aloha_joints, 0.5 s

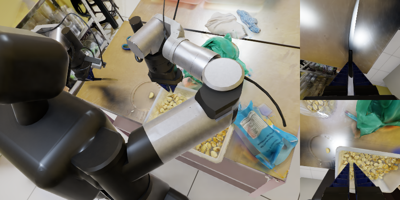R joints -85 -53 65 -109 -90 92 -27, 324 -112 102, 0 0 -100, 23 -97 0, 13. L joints -44 90 -51 -127 79 75 106, 268 317 41, 0 0 -100, -93 -36 0, 14. Camera 29 -436 814, 27 46 -85, 48 -83 -29
[-0.771, 1.570, -0.887, -2.213, 1.384, 1.307, 1.845, 0.13, -1.476, -0.918, 1.137, -1.897, -1.570, 1.600, -0.476, 0.13]

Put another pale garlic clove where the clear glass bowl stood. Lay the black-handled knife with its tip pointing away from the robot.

[-0.808, 1.504, -0.883, -2.221, 1.369, 1.368, 1.665, 0.00, -1.476, -0.918, 1.136, -1.898, -1.571, 1.602, -0.475, 0.00]
